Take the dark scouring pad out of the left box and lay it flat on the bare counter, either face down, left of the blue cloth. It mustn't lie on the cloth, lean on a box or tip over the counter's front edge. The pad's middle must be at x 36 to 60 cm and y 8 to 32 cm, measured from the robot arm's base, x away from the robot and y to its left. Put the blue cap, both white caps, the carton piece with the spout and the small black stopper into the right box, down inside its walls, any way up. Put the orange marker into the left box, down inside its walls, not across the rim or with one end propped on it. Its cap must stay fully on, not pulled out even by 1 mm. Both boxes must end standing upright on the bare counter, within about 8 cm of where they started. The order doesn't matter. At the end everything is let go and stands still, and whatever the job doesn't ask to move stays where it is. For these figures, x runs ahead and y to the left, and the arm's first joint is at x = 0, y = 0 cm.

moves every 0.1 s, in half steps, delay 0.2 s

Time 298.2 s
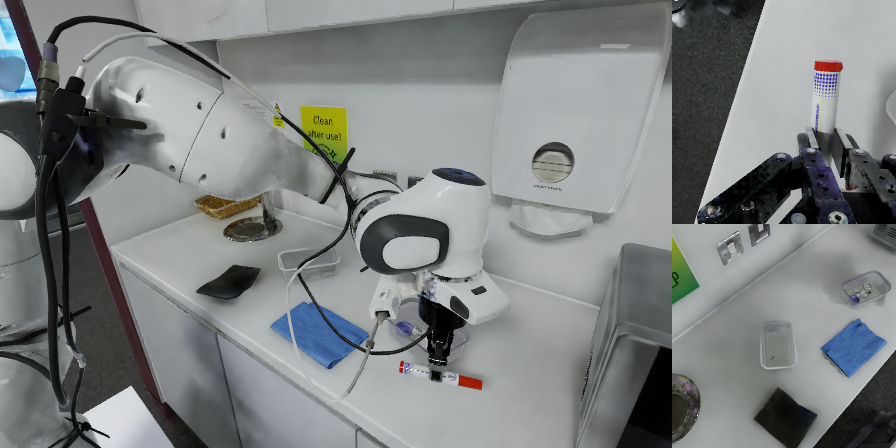C525 R540625364499600500532500595017e428520347

hold
R486502526
R471502552
R469502552500500500490
R459502564500498498490
R451500567
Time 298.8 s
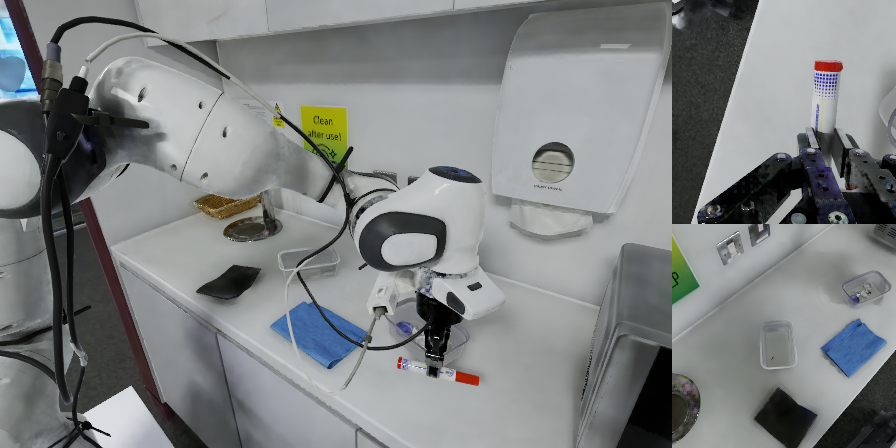C525 R539625368499600500532500595017e428520348

R441498576500498498490
R453494555
R450492557
R448494559503498496490
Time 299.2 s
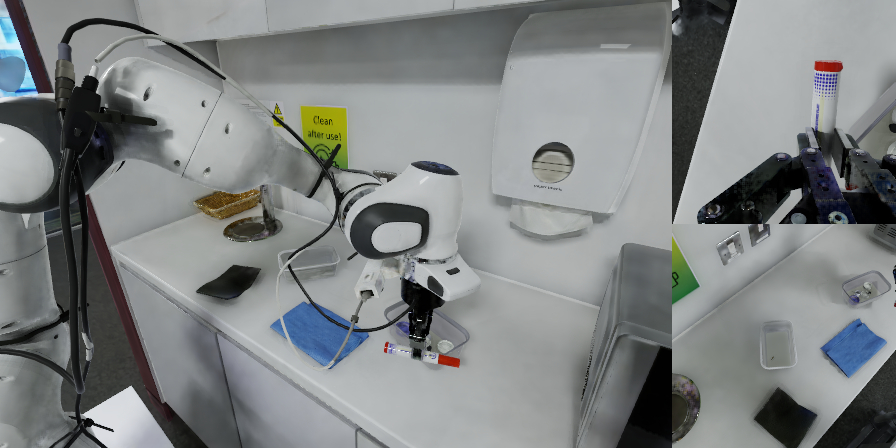C525 R535626377498600499531501595017e427520350

R442494570
R450496557
R450496559
R449496563503498494490
